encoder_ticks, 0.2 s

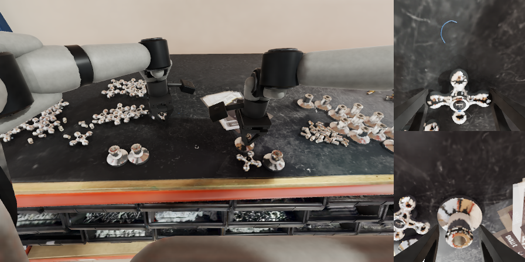R joints -74 42 -76 -116 9 61 -62, 439 -82 40, -1 1 -100, 100 3 -1, 43. L joints -68 35 -67 -86 4 56 -68, 552 170 22, 0 0 -100, -95 -30 0, 65. Torso joints 645. Base. Camera 68 58 439, 70 0 -71, 0 -100 0
1206,2527,1181,729,2152,2743,1337,43,1275,2450,1291,1066,2089,2690,1274,65,645,0,0,2048

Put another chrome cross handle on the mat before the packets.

1207,2526,1181,731,2152,2743,1339,46,1275,2450,1291,1067,2089,2690,1274,24,645,0,0,2048
